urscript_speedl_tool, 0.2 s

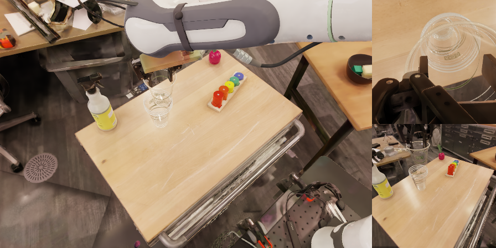R -71 537 486, -1 100 0, -92 -1 -39, 56. Camera 768, 0 84 54, 100 0 0

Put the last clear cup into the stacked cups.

speedl(in_tool([-0.020, 0.016, 0.004, 0.00, 0.00, 0.00]), a=5)
rq_move(89)
